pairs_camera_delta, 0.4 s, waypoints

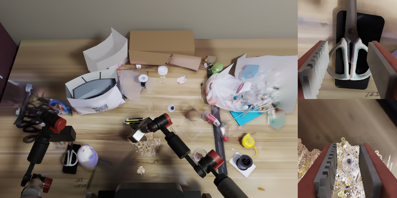R -80 188 1391, -34 20 92, 62 -69 38, 18. L -438 233 1281, 0 54 84, 100 -3 1, 33. Camera 1328, -1 -48 -88

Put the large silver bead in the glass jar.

R: position x=+0 y=+0 z=-1 rotation rx=-0.3 ry=+0.4 rz=-0.2 grip=-1 | L: position x=+0 y=+0 z=+0 grip=+1
